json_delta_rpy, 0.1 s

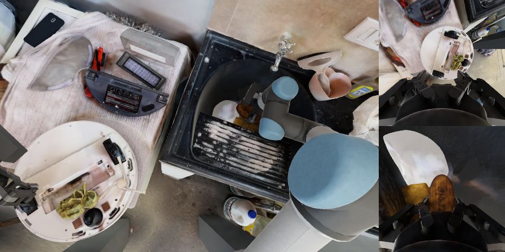R 585 -364 29, 0 0 -100, 85 -53 0, 62. L 333 305 435, -1 1 -100, -67 -74 0, 85. Camera 311 17 935, 23 -12 -97, -3 -99 12

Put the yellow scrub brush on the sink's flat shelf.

{"right": {"position": {"x": -1.4, "y": -0.5, "z": 22.4}, "rotation": {"roll": 0.0, "pitch": 0.0, "yaw": -0.2}, "grip": 0.25}}
